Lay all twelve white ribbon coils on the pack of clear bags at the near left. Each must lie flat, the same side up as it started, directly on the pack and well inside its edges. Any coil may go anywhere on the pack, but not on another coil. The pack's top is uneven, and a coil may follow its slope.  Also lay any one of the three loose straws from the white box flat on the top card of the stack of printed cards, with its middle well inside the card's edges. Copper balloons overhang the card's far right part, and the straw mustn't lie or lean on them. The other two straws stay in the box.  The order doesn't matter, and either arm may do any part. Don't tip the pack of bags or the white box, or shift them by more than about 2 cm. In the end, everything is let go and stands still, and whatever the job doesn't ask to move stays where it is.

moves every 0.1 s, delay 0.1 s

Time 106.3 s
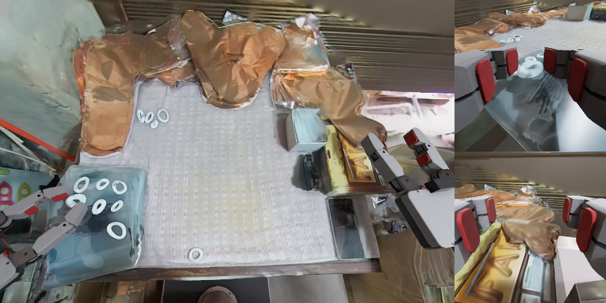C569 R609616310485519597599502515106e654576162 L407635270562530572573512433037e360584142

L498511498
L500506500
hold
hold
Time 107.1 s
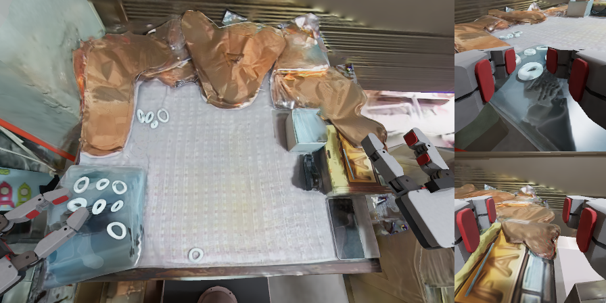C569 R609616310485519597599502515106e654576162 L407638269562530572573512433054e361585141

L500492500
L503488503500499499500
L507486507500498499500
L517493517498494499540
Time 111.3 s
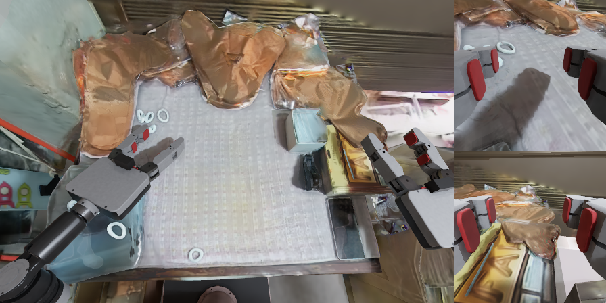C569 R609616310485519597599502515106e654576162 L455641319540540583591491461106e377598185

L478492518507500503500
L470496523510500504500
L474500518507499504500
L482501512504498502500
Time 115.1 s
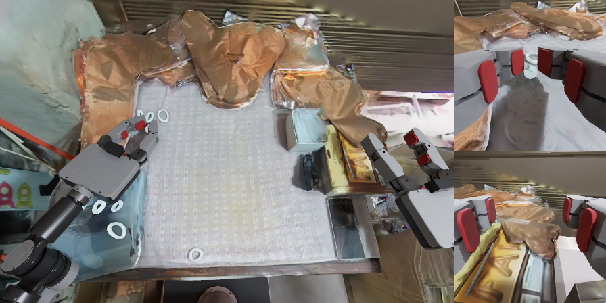C569 R609616310485519597599502515106e654576162 L443641331536532588592503461019e393602182

L502482498
L502491499
L502497500
hold
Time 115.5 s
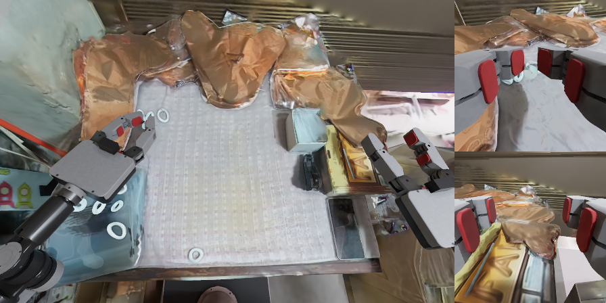C569 R609616310485519597599502515106e654576162 L444638330536532588592504461019e383600184

hold
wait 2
L498499494
L496499489500501500500
L492499476501504500500
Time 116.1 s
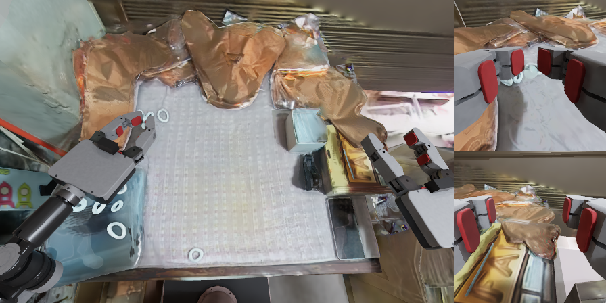C569 R609616310485519597599502515106e654576162 L443636329536531588592504460019e381600181

L487498464501505500500
L482499455501505501500
L482498450502506501500
L480499449501506501500
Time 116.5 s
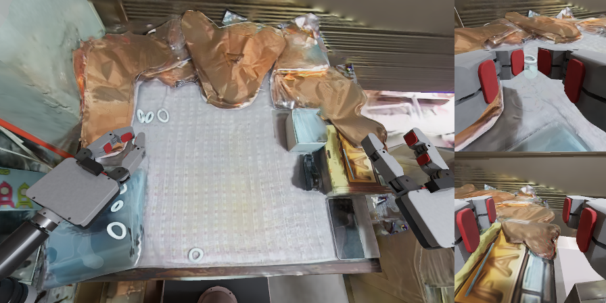C569 R609616310485519597599502515106e654576162 L438635310544529585588505453019e374599166

L479498449501506500500e487490452
L480498448502507500500
L480498448501506500500
L479500449501506501500
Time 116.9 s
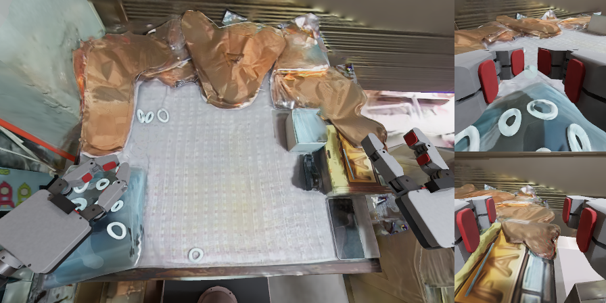C569 R609616310485519597599502515106e654576162 L431633288552527581583507444019e372594147

L480501448502506501500
L479505449502506500500
L480507449501506500500e494480473
L482507456501505500500e492481480
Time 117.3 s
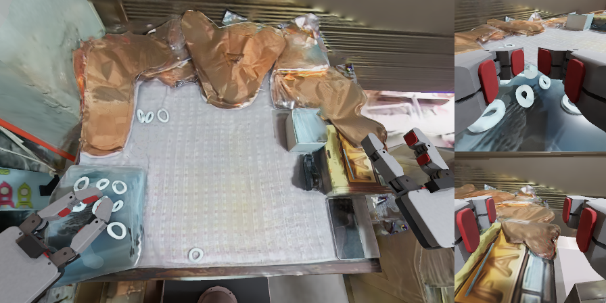C569 R609616310485519597599502515106e654576162 L425634266560525576576510436019e371588133

L485507461501505500500
L490509475
L494512487
L498511495
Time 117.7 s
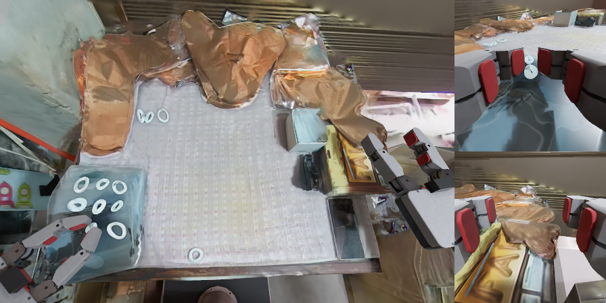C569 R609616310485519597599502515106e654576162 L421638254564525573573511433019e370584129

L499510499
L500505500
hold
hold
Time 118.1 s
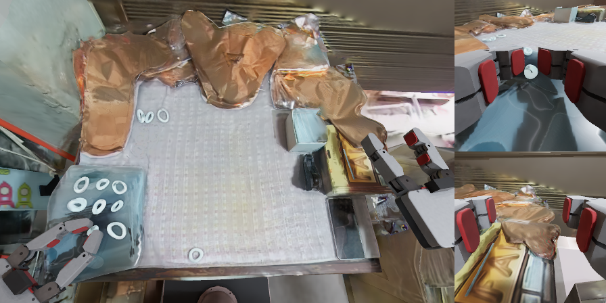C569 R609616310485519597599502515106e654576162 L421641254563525573573510433019e371584129

hold
L500499500500501500515
L500498500500501500515
L500495500500500500505
L500492500
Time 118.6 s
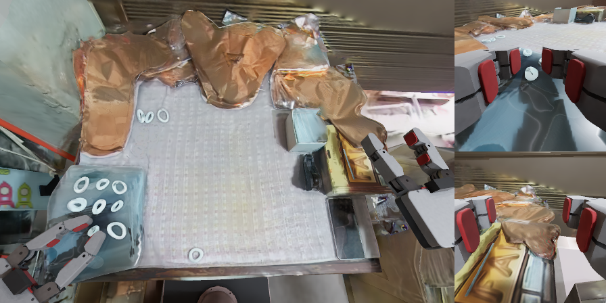C569 R609616310485519597599502515106e654576162 L421639254564524573573511432033e370584129

L502488504
L504485508499499500500
L510491522499496499540
L516498533499494498540
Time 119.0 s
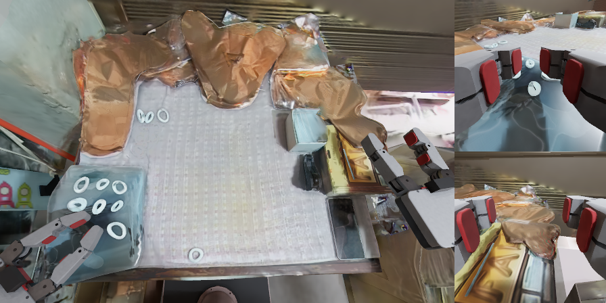C569 R609616310485519597599502515106e654576162 L423635259562526574575509435059e371585130

L522498545498492497540
L526497553498491497533
L528496556498491497516
L529496556497491497500e509522537
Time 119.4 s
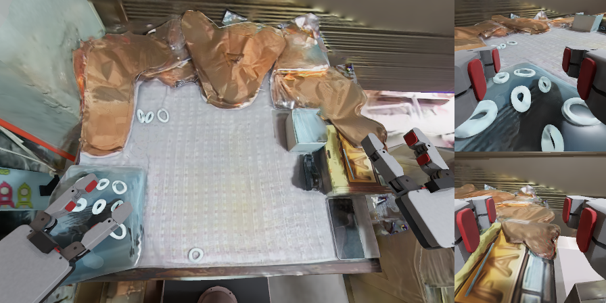C569 R609616310485519597599502515106e654576162 L431635280552526581584504445105e375593139

L529497557497490498500
L530498557496491498500
L531498556495491498500
L530498556495491499500
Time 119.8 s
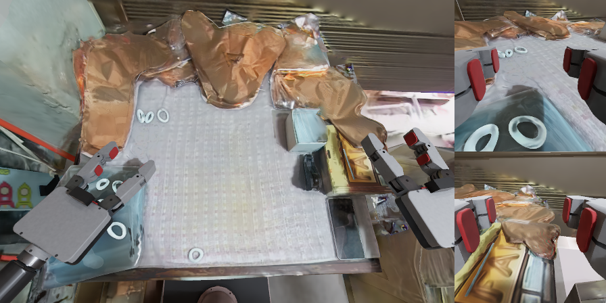C569 R609616310485519597599502515106e654576162 L441636305539531587591498459106e380600160

L530498556494492499500
L530498556493492499500e539501563
L526497549494493499500e546498549
L524498541495494497500
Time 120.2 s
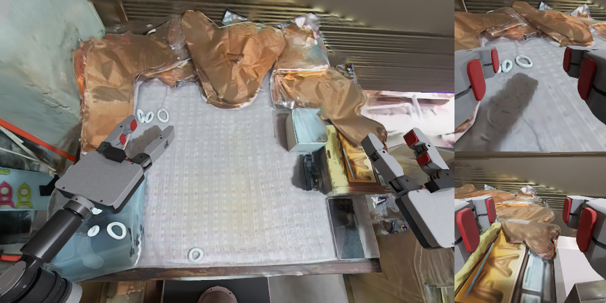C569 R609616310485519597599502515106e654576162 L452636328529539587596493471106e389601184

L514498528497496499500
L508498517498497499500
L503500508
L501499502
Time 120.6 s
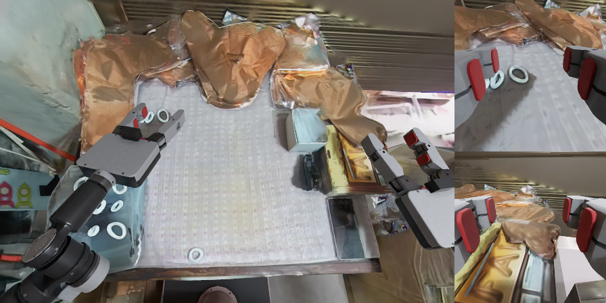C569 R609616310485519597599502515106e654576162 L455637336525542587597491476106e398600194

hold
hold
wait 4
L500505500
L500510501
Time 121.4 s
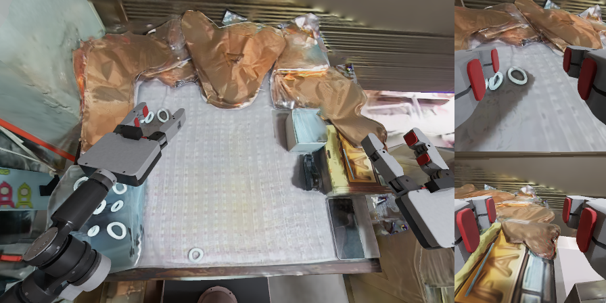C569 R609616310485519597599502515106e654576162 L454637337525541588597491477106e399600194

L498516501
L498518500500499501500
L498515500
L500510500
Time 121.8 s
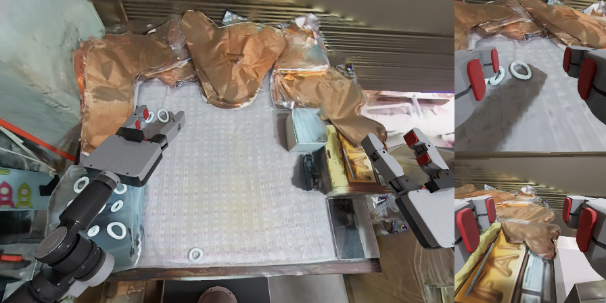C569 R609616310485519597599502515106e654576162 L454643337524541588597492477106e402600192

L500507500
L500507500
L500504495
L499501491
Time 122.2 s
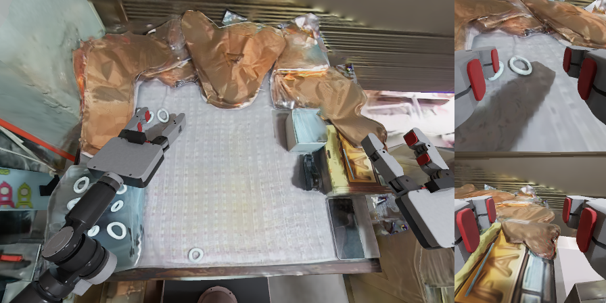C569 R609616310485519597599502515106e654576162 L454645337524541588597492477106e404601191

L500502487
L500501486
L501502485
L501502485
